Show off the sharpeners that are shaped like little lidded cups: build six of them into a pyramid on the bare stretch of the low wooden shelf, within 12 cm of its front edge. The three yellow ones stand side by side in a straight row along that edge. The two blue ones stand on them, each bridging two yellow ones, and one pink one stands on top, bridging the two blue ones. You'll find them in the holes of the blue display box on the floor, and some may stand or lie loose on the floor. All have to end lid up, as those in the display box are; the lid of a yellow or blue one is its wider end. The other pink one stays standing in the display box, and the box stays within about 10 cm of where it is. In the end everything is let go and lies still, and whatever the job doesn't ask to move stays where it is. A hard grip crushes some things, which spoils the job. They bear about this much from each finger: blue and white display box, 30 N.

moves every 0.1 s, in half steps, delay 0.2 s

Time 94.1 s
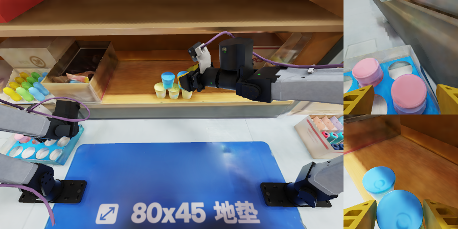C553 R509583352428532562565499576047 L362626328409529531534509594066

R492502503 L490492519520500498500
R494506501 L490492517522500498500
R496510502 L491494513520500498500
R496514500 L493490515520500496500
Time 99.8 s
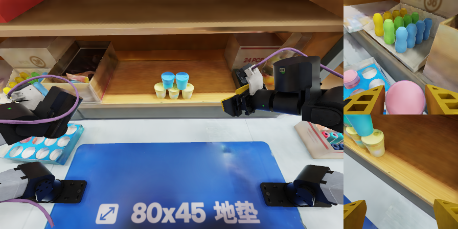C553 R548591333451554568580498560071 L388598329434533568569491572040

L528474478499506514490
L528470482503506514490
L537466489503510516490
L564464498502516518490
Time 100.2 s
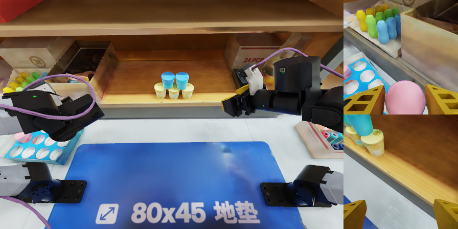C553 R548591333451554568580498559071 L400596328440535572575494566040

L547468496503514516490
L544468498502514518490
L550466501502514518490
L570464506502518520490
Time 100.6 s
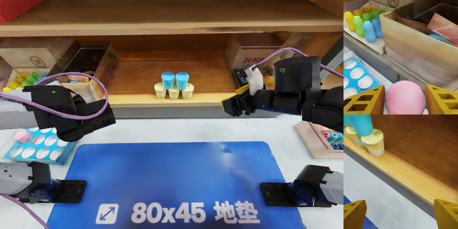C553 R548591333451554568580498559071 L411593329446535576579492560040

L554470503502516520490
L550468505502516522490
L554466505502518522490
L571460511502520524490
